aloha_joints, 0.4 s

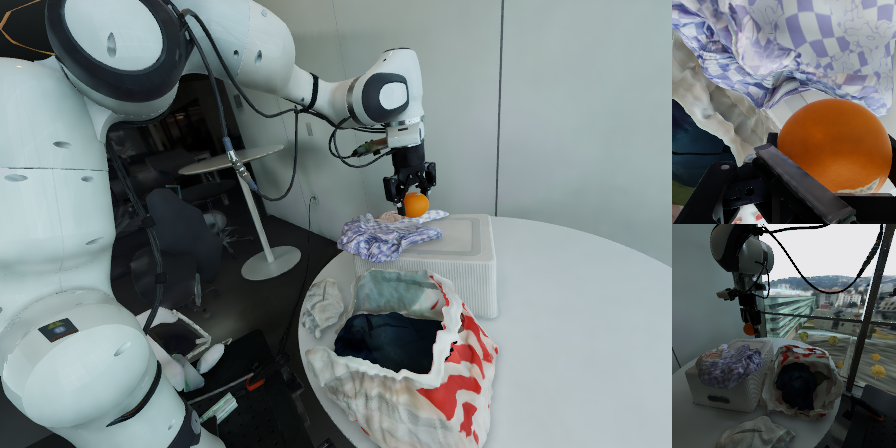R joints 27 19 -18 -98 6 117 96, 636 117 280, 0 0 -100, 100 0 0, 74. Camera 205 -387 557, 36 84 -40, 86 -46 -20
[0.464, 0.326, -0.317, -1.718, 0.103, 2.037, 1.680, 0.84]

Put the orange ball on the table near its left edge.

[0.514, 0.354, -0.299, -1.683, 0.104, 2.048, 1.696, 0.38]
